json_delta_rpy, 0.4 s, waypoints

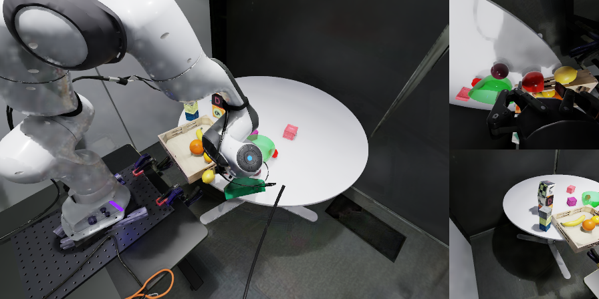R 415 -193 73, 27 45 -85, -86 52 0, 86. Camera 55 -542 758, 46 48 -75, 73 -69 0

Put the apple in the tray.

{"arm": {"position": {"x": 8.7, "y": 2.5, "z": -8.5}, "rotation": {"roll": 0.2, "pitch": -0.5, "yaw": 0.1}, "grip": 0.97}}
